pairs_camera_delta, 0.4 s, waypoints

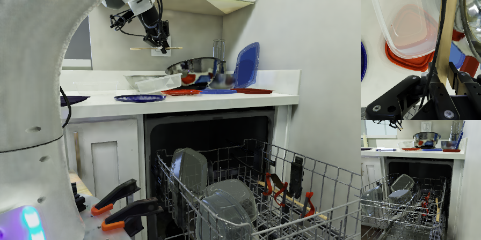R -60 -285 903, 40 68 61, 54 -71 45, 20. Camera 93, 0 -98 -20

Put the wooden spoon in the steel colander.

position x=-100 y=-25 z=+141 rotation rx=+3.2 ry=-1.5 rz=-3.4 grip=-20
